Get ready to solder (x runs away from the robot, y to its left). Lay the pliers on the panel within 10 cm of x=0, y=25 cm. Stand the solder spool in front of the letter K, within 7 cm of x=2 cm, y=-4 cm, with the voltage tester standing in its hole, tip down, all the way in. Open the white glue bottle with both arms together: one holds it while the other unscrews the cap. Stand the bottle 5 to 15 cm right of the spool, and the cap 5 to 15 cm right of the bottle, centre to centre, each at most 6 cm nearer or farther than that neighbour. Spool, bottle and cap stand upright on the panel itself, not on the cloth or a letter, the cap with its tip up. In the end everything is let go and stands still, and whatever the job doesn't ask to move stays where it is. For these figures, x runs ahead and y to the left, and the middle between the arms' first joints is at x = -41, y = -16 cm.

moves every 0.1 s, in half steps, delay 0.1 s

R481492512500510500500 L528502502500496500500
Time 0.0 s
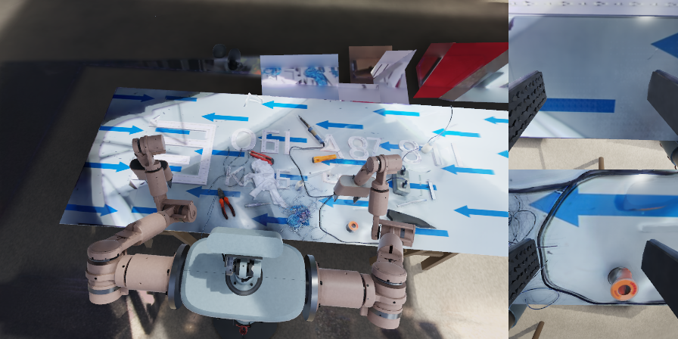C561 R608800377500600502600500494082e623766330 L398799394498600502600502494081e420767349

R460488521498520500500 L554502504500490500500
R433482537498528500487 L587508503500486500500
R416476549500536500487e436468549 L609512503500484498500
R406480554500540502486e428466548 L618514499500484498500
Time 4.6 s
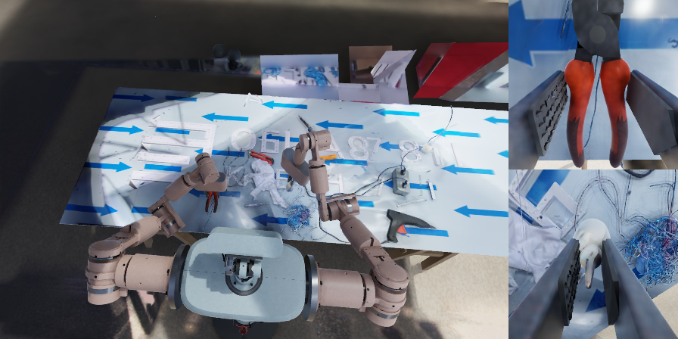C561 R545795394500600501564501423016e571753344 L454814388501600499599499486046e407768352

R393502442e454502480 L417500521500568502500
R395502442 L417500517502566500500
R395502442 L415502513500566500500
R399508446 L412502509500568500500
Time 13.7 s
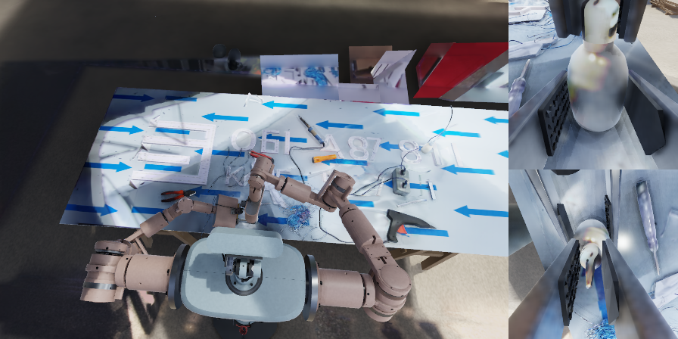C561 R504809362499600500520500598016e573739350 L507821362593535493493500400039e378788320

R500486500500462500500
R500484500500476500500
R500490502500488500500
hold
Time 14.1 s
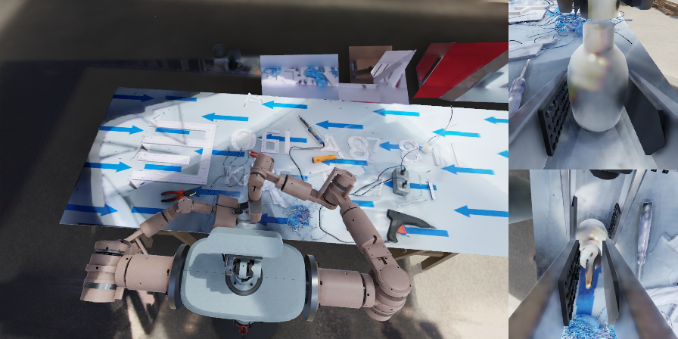C561 R504807362499600500494500600016e573736351 L507821362593535493493500400039e378788320

hold
hold
R520496496500518500500 L500500500500500500514
R540494495500534500500 L500500500500500498509
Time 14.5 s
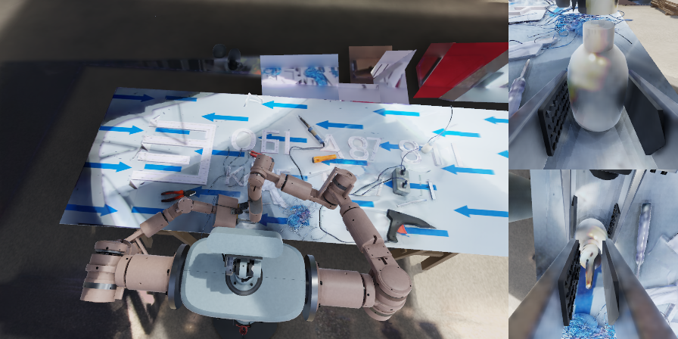C561 R505806362499600500496500600016e574736351 L507821362593535493493500400043e378788320

R558498495500550500500 L500500500500500500515
R568498495500564498500 L500500500500500500512
R562504495500564498500 L484494503500500500509
R550512496500560500500 L468490503498500500505
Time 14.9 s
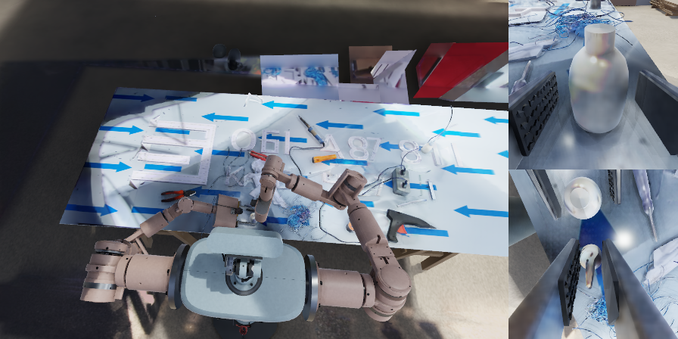C561 R517805361500600500537500593016e583739351 L507820362594534493493500400063e377788320

R544532496500534500500 L442484507500500500510
R540548495500510500500 L425478510502500500509
R524560496 L407480517500500500505
R510568499 L395482522
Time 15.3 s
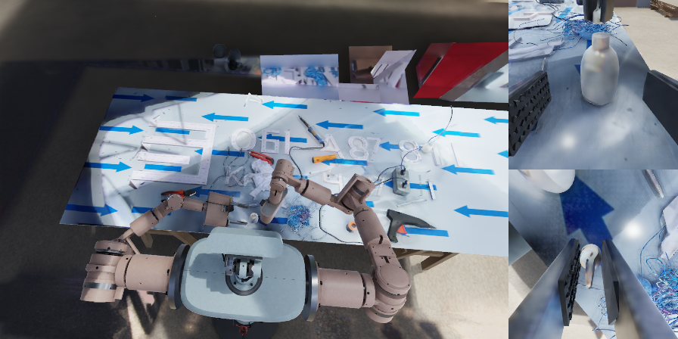C561 R525812360499600501556500583016e591746349 L495816364594534493493500400075e368785319

R502560498e500540480 L386482529
R502550498e498534480 L384482529
R500536498 L384482531e449472486
R500526498 L382482531e457474487
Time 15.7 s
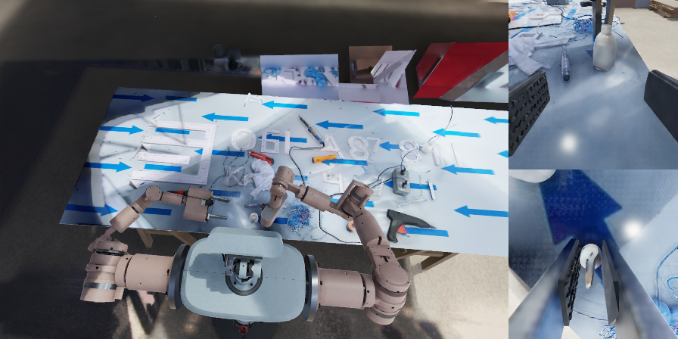C561 R525823360499600501556500583016e593752346 L472811369594534493492500400076e355778318

R500514500 L388482531500500500505
R500504498 L390484531500500500505
R500500500 L414488523
L435488519
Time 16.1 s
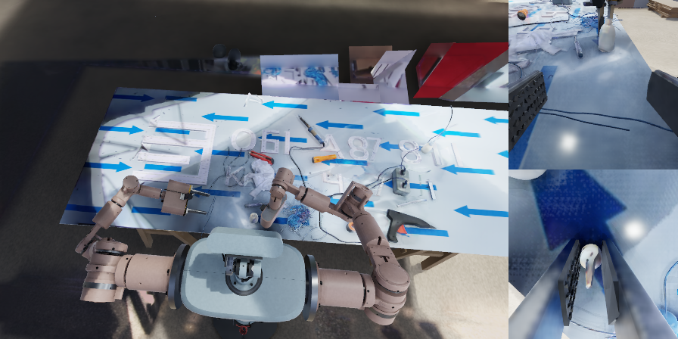C561 R525826360499600501556500583016e593753345 L447808376594534493493500400080e347773317

L467494511e496498496
L490498505e504506496
hold
hold
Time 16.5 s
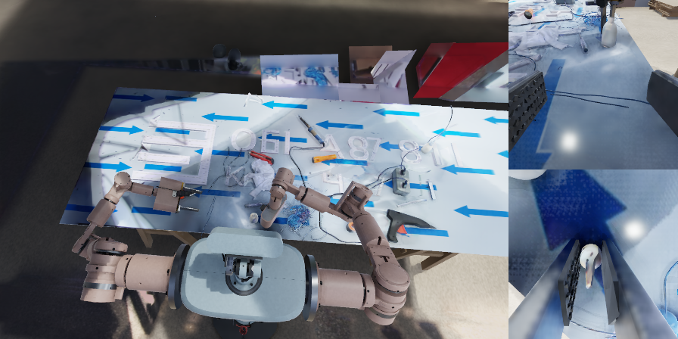C561 R525826360499600501556500583016e593753345 L443807377594534493493500400080e345771317

hold
R500500500500500500514
R502500500500500500511
hold
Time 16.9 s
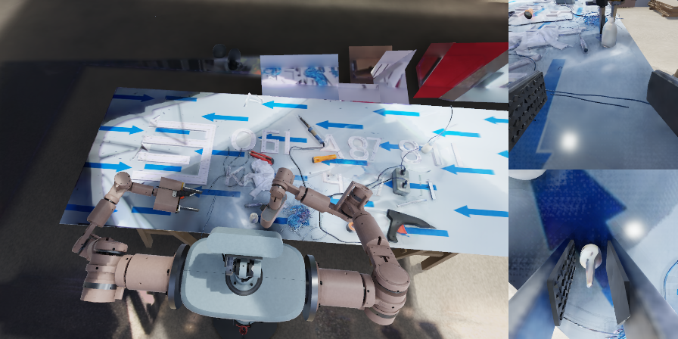C561 R525826360499600501556500583025e593753345 L443807377594534493493500400080e345771317

hold
hold
hold
R500496500500500500508
R500490500500500500508
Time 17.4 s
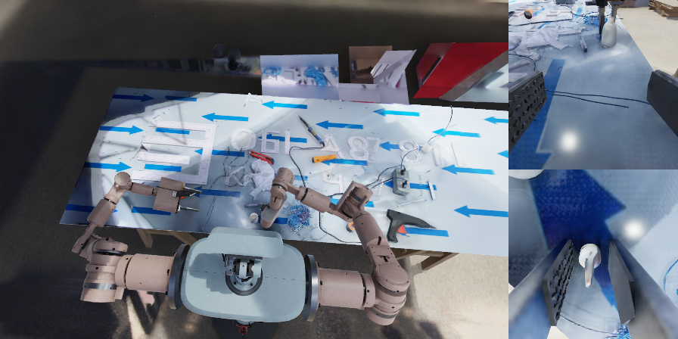C561 R525826360500600501556500583029e593753345 L443807377594534493492500400080e345771317

R500462500500500500507
R500436500
R516422501500498500508
R536416499502498500506
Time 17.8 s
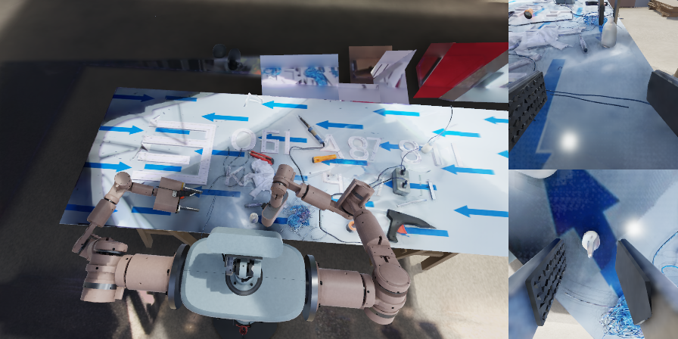C561 R526817359500600500556500583041e595750347 L443807377594534493492500400080e345771317

R576444494506506506507
R608468491509512511506
R626490490509512509506
R632500489509512507500e650506446
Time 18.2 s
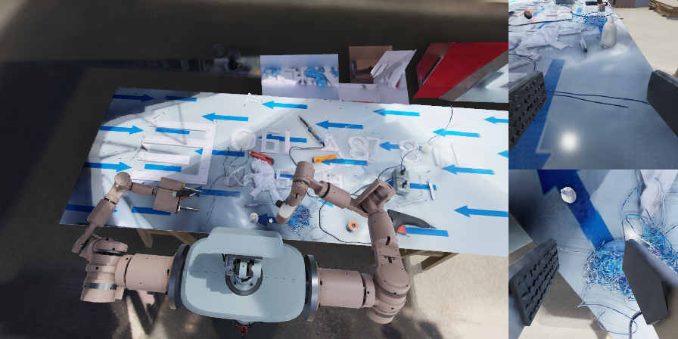C561 R542806358495600505560499580051e612744346 L443807377594534493492500400080e345771317

R633504487509512507505
R633504485509512509500
R647500486508510505506
R654492498511514507505e569202430
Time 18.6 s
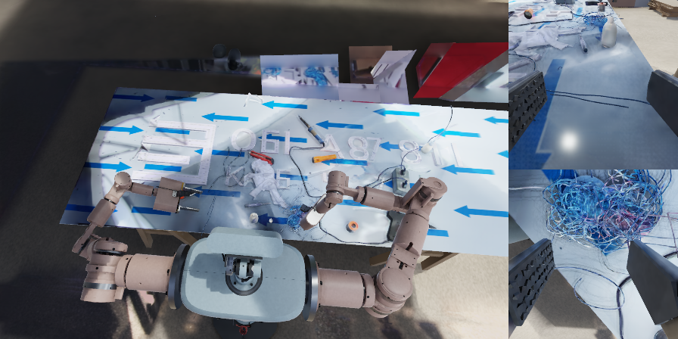C561 R565808354488599510565500576059e643718339 L443807377594534493492500400080e345771317

R660490499513516509505e543256412
R664490499513516507500e552342394
R652494494513516507506e586444371
R634498491511516511505
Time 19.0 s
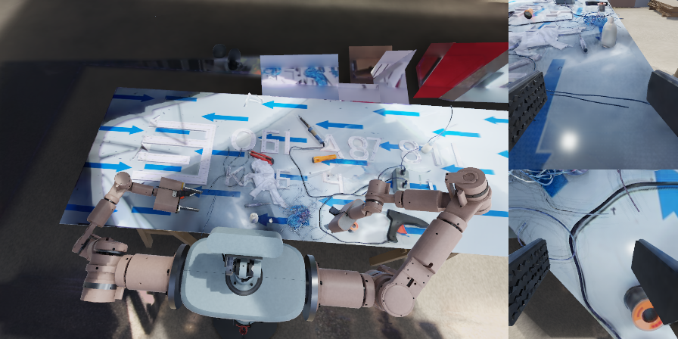C561 R595807353483597518570498571066e655678322 L443807377594534493492500400080e345771317

R614506491507512509500
R604512494504514506500
R582520497500510502500
R562526501500506502500e530540445
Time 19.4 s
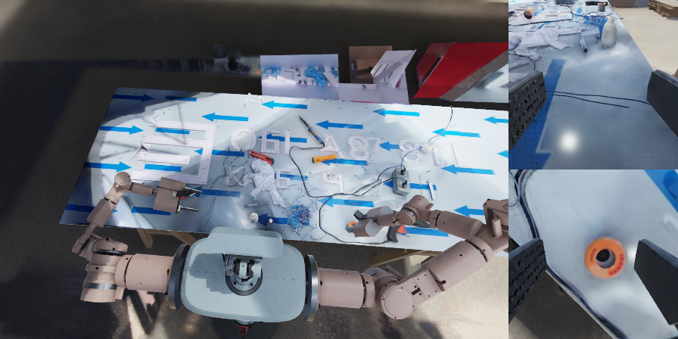C561 R618809351480595524574499567069e670681299 L443807377594534493492500400080e345771317

R532514503e519530466
R508504497
hold
hold
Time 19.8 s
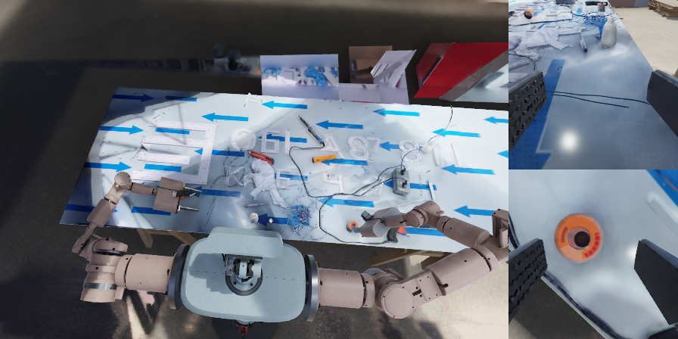C561 R624812351480595524576499566069e673685294 L443807377594534493492500400080e345771317

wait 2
R486514501
R474528502498500502500
R476538502
R482542503
R490536505500500498494
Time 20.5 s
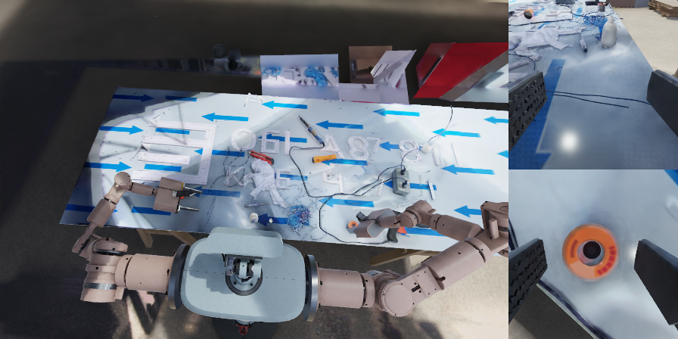C561 R620817352479595524576501565069e672687300 L443807377594534493492500400080e345771317

R494528502500500498494
R496514500500498500474
R498506500500498500476
R500502500500500500490
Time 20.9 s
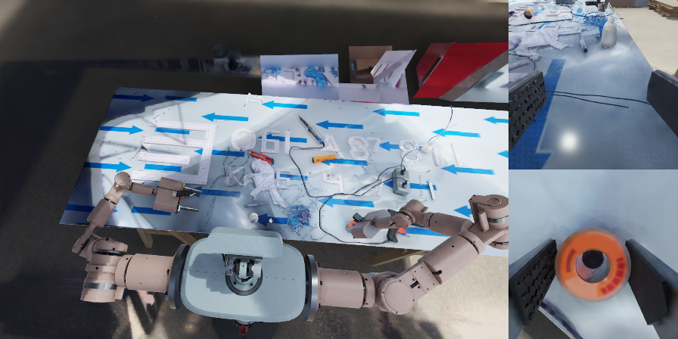C561 R619822353479595524576500565049e670689305 L443807377594534493492500400080e345771317

R500500500500500500494
R502498500500500500494
R502498500500500500494
R500500500500500500504
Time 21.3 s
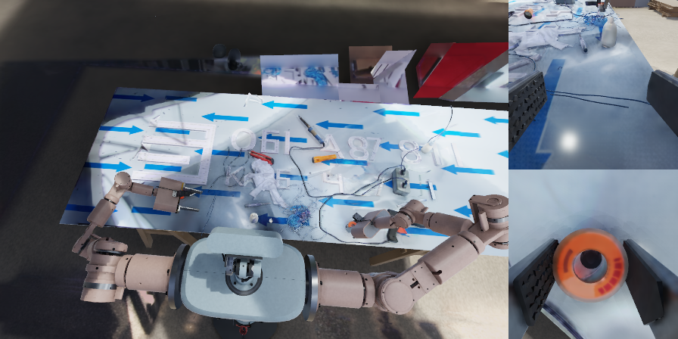C561 R618822353479595524576500565047e670689305 L443807377594534493492500400080e345771317

hold
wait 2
R500472500
R500444500
R483432507
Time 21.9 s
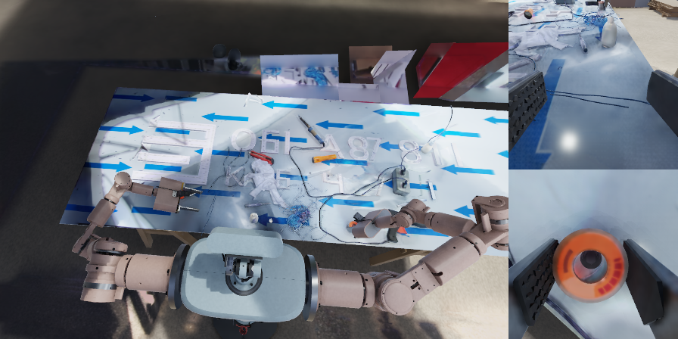C561 R619818352480595523576500566047e670687304 L443807377594534493492500400080e345771317

R465428513
R432448524
R404468532
R386486533500494498500e442496603
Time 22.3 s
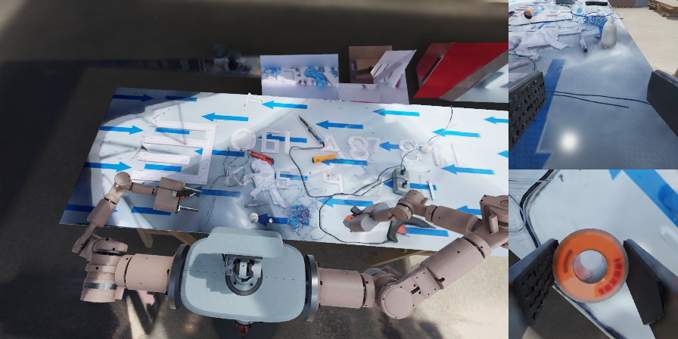C561 R606805357480595525578501563047e665680308 L443807377594534493492500400080e345771317

R382496533500494498500e436510603
R380500532500494500500
R380500530500494500500
R378500530
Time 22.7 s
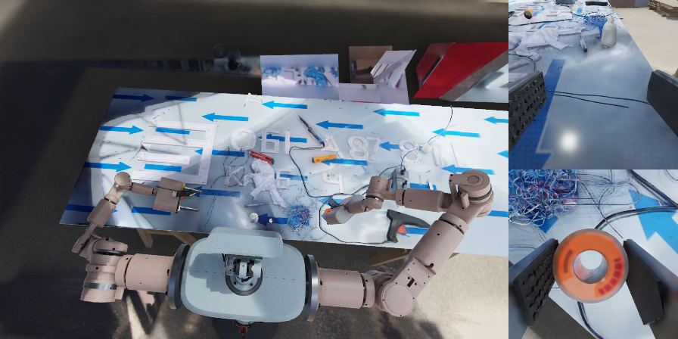C561 R585805362480595524577501564047e652680327 L443807377594534493492500400080e345771317

R380500530
R378500530
R378500530e407534566
R378500530e410540555
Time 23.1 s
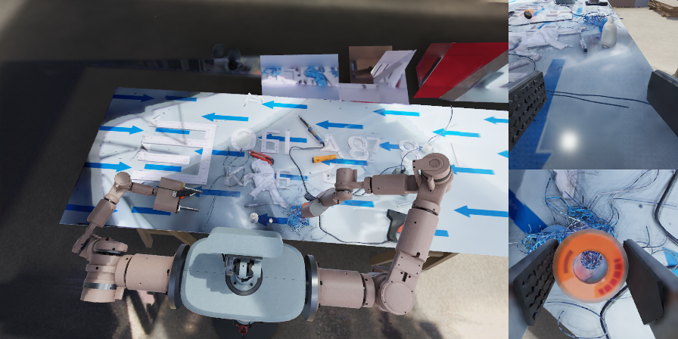C561 R561804370480595524576500565047e632683343 L443807377594534493492500400080e345771317

R380500530
R380502528
R378500528
R378500528e404546528
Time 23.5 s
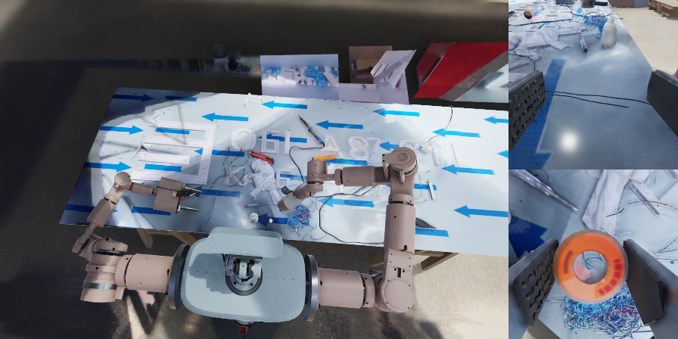C561 R536804377480595524576500565047e613689353 L443807377594534493492500400080e345771317

R376502526e404556524
R377506516
R376508510
R373514496
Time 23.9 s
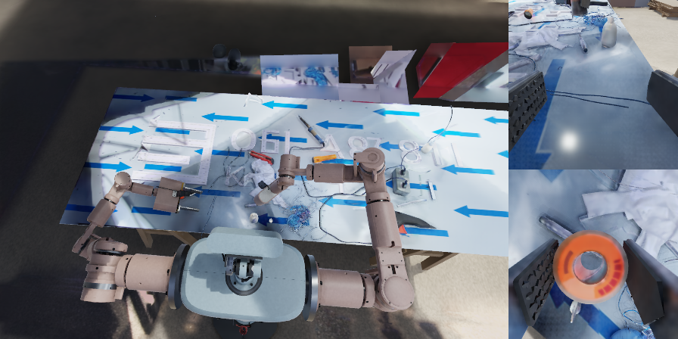C561 R512804383480595524576500565047e592699357 L443807377594534493492500400080e345771317

R374518486e393570492
R384524477e405576486
R391528471
R416536473
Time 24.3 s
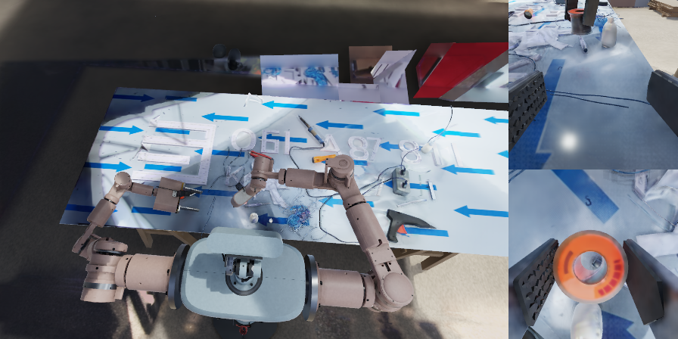C561 R487808381480595524576500565047e572711355 L443807377594534493492500400080e345771317

R440540479e456612471
R469546486
R489550489
R500540496
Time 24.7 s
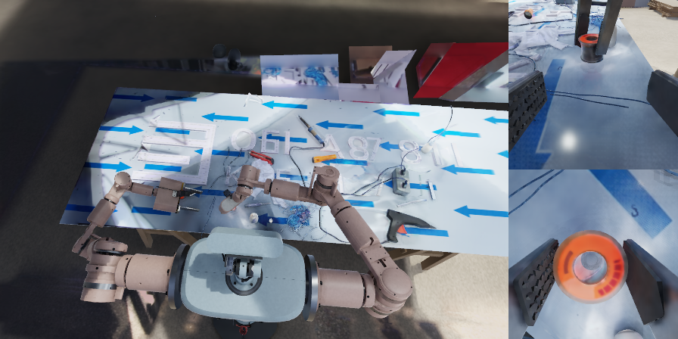C561 R477818377479595523576500566047e563727350 L443807377594534493492500400080e345771317

R500526500
R500514500e499524492
R500504498e500516496
hold
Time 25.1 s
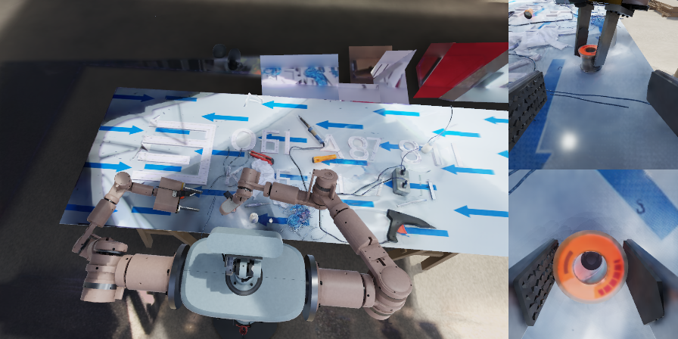C561 R477821377479595523576500566047e562731349 L443807377594534493492500400080e345771317

hold
hold
hold
R500500500500500500514
R500500500500500500509
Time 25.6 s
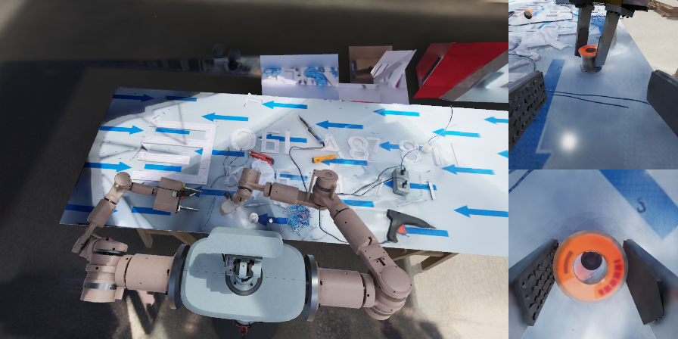C561 R477821377479595523576500566051e563732349 L443807377594534493492500400080e345771317

hold
hold
hold
hold
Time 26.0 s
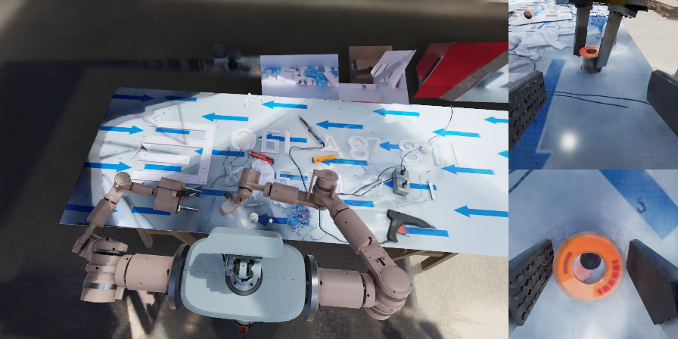C561 R477821377479595523576500566056e563732349 L443807377594534493492500400080e345771317

hold
R500494500500500500506
R500490500500500500506
R500466500
R500444502
R516452505500478494495e513490507
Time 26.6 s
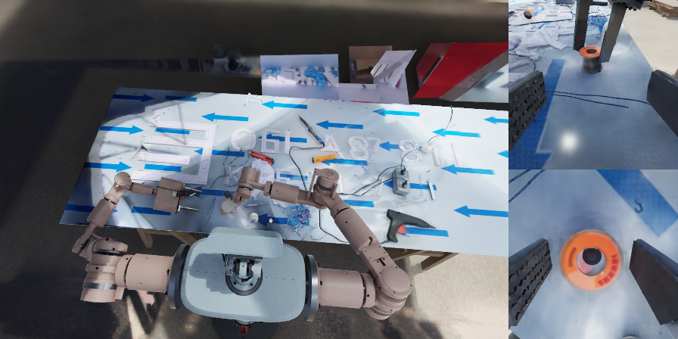C561 R477817377479595523575501566062e563730349 L443807377594534493492500400080e345771317

R535470505497458486495e521498508
R547488506493448483490
R546496504492438481491
R551500506492436479489
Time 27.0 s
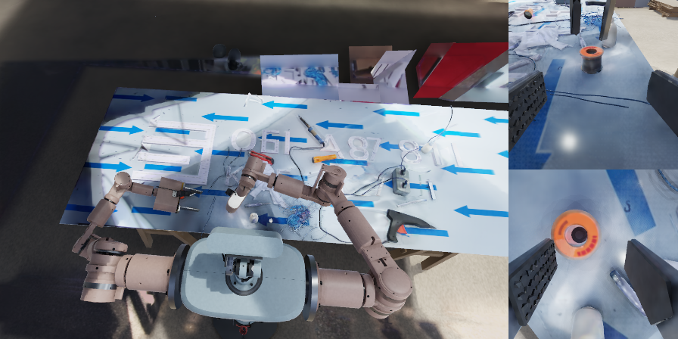C561 R484812377483598514547496588052e566728351 L443807377594534493492500400080e345771317

R551502506490436479491
R543506505493446483490e486504495
R536508503495458486493e487510493
R536520501495464488491
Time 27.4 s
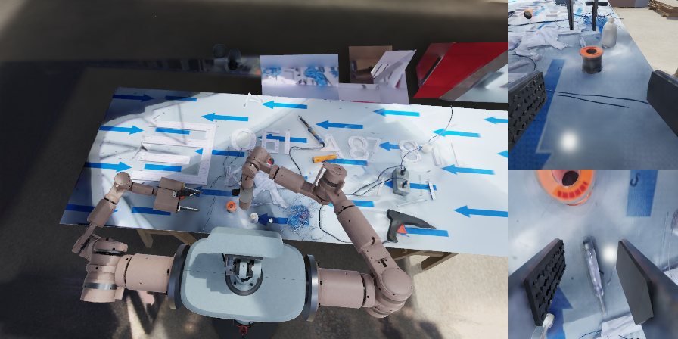C561 R495813379495600503499497600038e564726351 L443807377594534493492500400080e345771317

R536528503495470490492
R520518500498486494500
R506506500
hold
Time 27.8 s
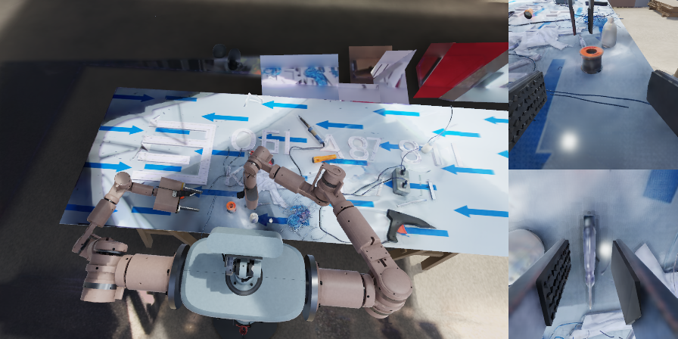C561 R500816380499600501487499599031e564727350 L443807377594534493492500400080e345771317

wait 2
R496518498
R494536498
R498538498
R500532498
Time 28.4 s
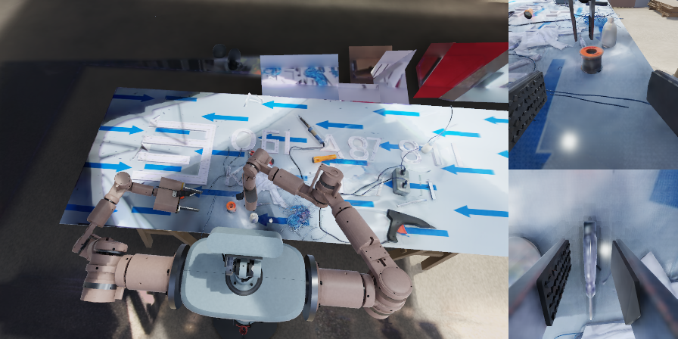C561 R499820379499600501487499599031e563729350 L443807377594534493492500400080e345771317

R500524498498498500495
R500520498498498500495
R500510500500500500479e498518494
R500504500500500500480e500514496
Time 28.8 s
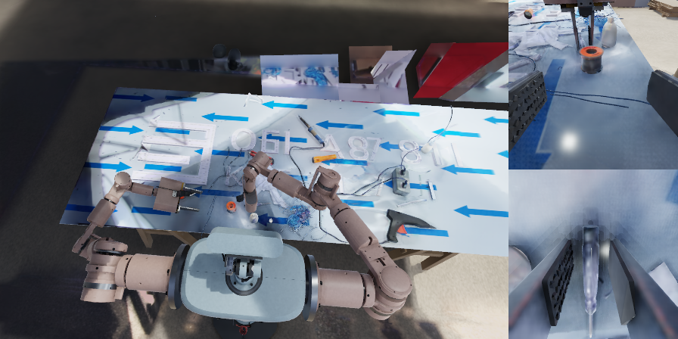C561 R499825380500600500486500599013e561732348 L443807377594534493492500400080e345771317

R498502498500500500494
hold
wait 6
R500470500500500500495
R500442500500500500504
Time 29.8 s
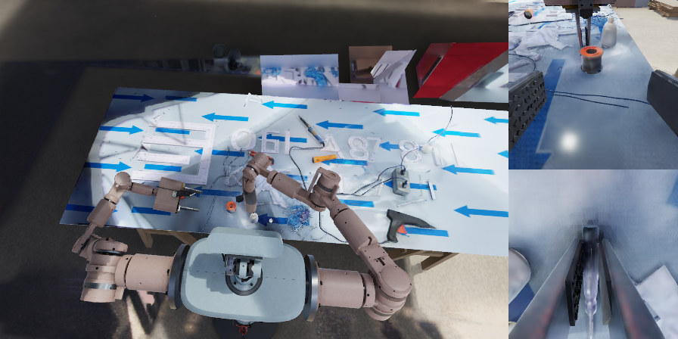C561 R499825379500600500485500599010e562732348 L443807377594534493492500400080e345771317

R490424501501502510500
R482420501502506520500
R476424502505512544500
R468428501507518566500e663566511
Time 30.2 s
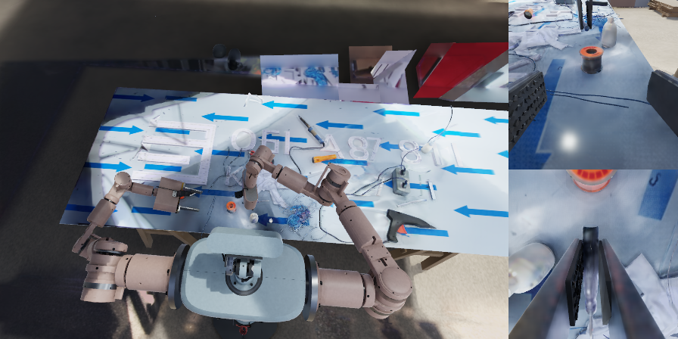C561 R495810378487599502489497599010e571731351 L443807377594534493492500400080e345771317

R468430501508518574500e665592485
R470434502508520576500
R466444501508520576500
R468454499506520574500
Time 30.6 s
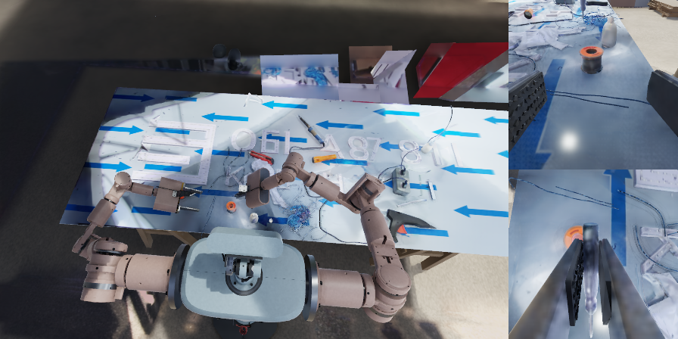C561 R486794378439578512506489599010e601747347 L443807377594534493492500400080e345771317

R467468495504520574500
R465476495504522574500
R473490494502520570500
R477496490501516560500e477608367
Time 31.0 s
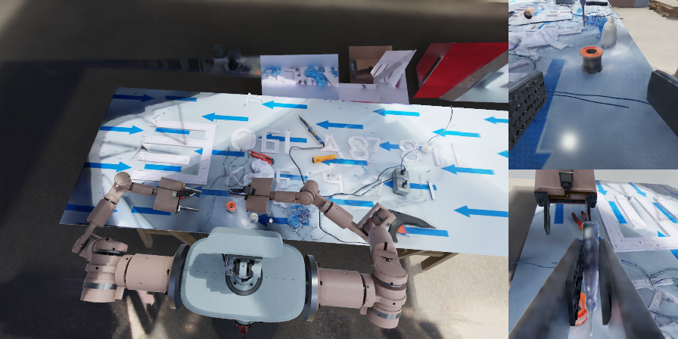C561 R478785378410534526524491597010e614770327 L443807377594534493492500400080e345771317

R492506497493514537500e466574402
R490514497492508521500
R484516499497504514500
R488512497495502508500
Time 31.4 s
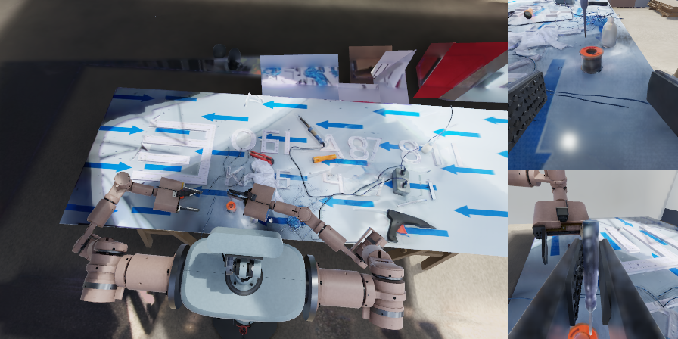C561 R476786378406511533533497594010e609785309 L443807377594534493492500400080e345771317

R496502496
hold
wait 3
R502516498
R504532496
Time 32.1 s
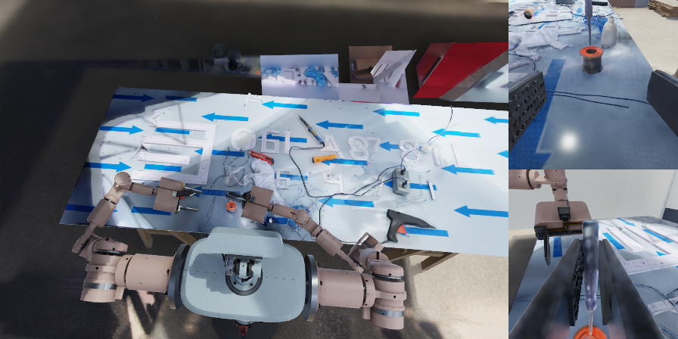C561 R475788378406509533533499594010e606787305 L443807377594534493492500400080e345771317

R502544498
R498546498
R498534500
R500524500
